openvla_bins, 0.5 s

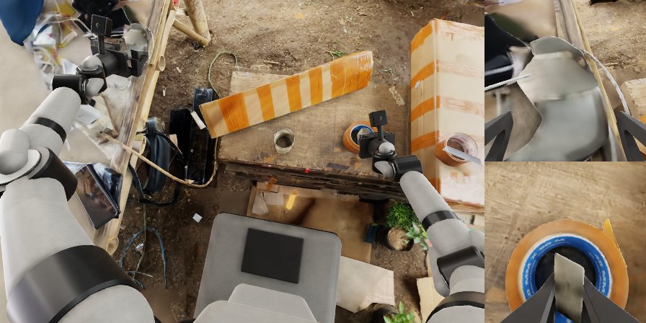R 405 -82 877, -1 -41 91, 98 -17 -6, 18. L -319 -316 760, 32 -61 73, 94 30 -17, 90. Camera 919, -10 -25 -96

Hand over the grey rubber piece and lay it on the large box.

128 128 128 128 128 128 0 128 128 128 128 128 128 255
